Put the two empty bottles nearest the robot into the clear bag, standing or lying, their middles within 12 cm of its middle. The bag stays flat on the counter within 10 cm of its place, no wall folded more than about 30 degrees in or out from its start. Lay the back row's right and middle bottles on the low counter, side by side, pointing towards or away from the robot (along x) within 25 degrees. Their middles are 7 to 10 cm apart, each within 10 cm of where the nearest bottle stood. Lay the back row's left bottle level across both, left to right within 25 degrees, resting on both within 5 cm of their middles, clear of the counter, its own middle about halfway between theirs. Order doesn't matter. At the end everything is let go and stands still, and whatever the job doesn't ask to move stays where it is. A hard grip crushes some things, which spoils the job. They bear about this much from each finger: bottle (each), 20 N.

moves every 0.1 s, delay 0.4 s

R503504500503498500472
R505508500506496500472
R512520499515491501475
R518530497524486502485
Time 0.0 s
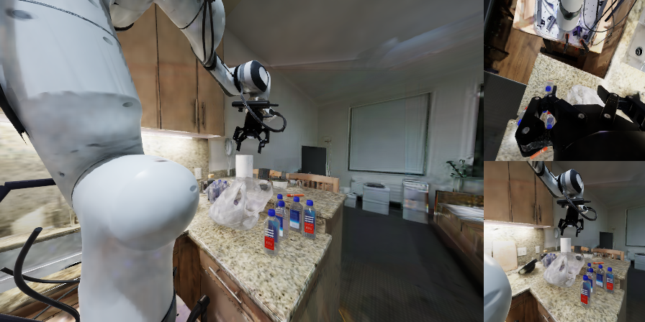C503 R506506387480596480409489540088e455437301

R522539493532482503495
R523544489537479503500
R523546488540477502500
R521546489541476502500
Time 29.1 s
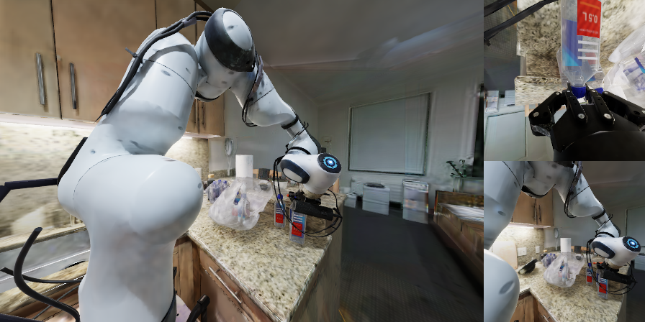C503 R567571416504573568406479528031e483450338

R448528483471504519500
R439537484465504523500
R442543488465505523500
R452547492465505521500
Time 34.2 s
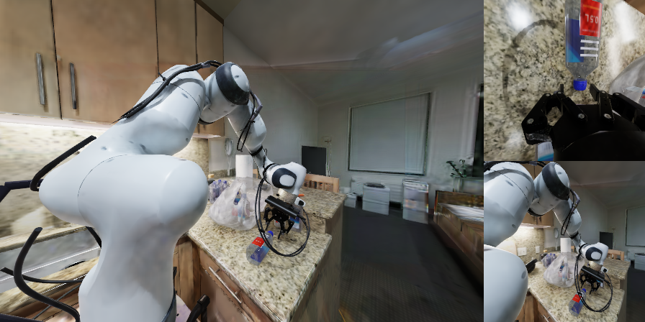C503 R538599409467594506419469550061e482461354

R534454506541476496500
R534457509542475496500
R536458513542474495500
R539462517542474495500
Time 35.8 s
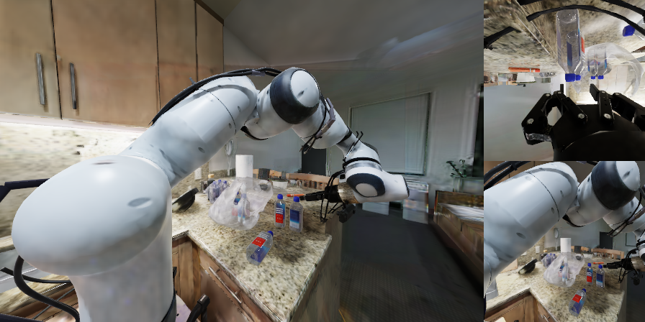C503 R579563425442533574421498439061e520481337

R497498502501497501500
R498500502
R499501501
hold
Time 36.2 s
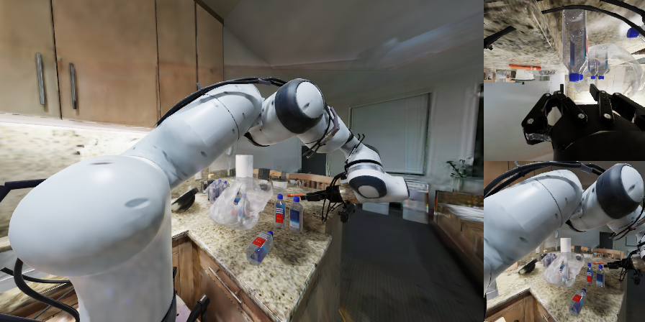C503 R580562426440532574422500437061e522484337

hold
hold
hold
hold
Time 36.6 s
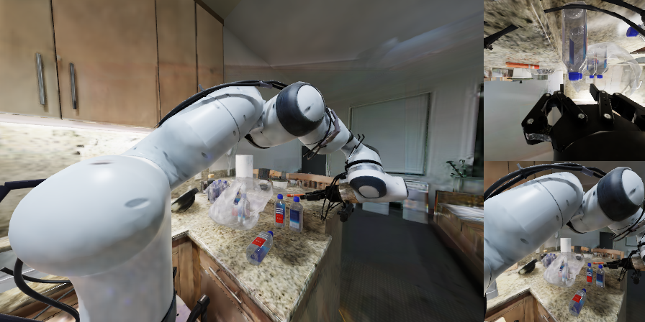C503 R579562426439531573424500435061e523486338

hold
hold
hold
hold
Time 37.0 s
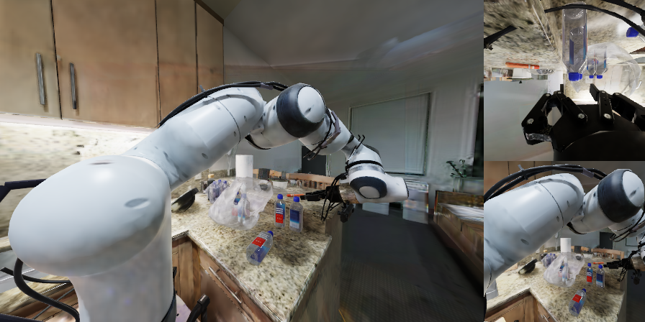C503 R580562426439531573424500435061e523486338

R494504507
R490508513
R484515522
R479523530
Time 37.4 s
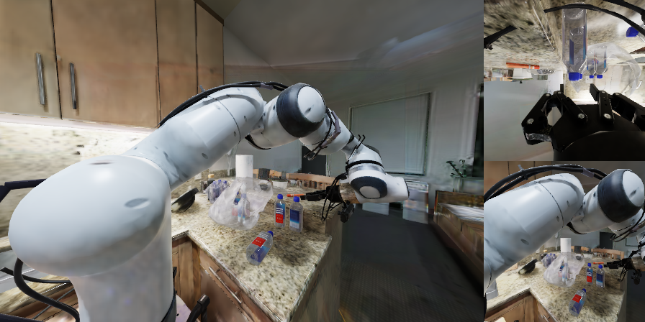C503 R580562426439531573424500436061e523486338

R481524529
R484522524
R492514514500502499469
R498508506501502499469
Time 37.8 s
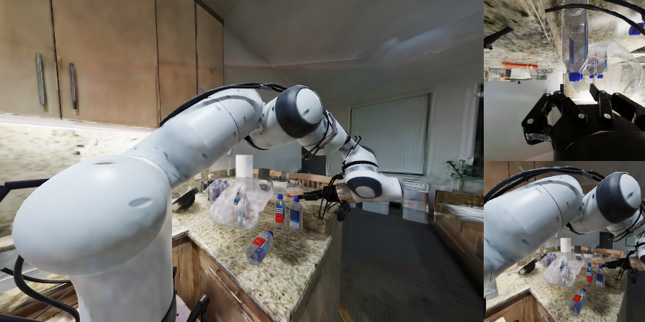C503 R576564431438531572424499435061e522487340

R502504501501502499472
R503503500501502498482
R503503500501502498492
R503503500
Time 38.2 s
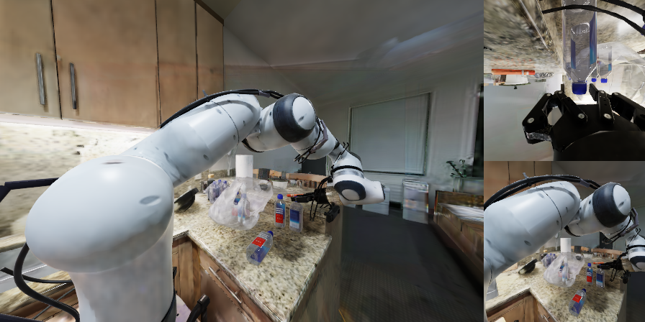C503 R571568437437531571425498434048e520488343

R502503499
R501503499
R500503499
R499503498
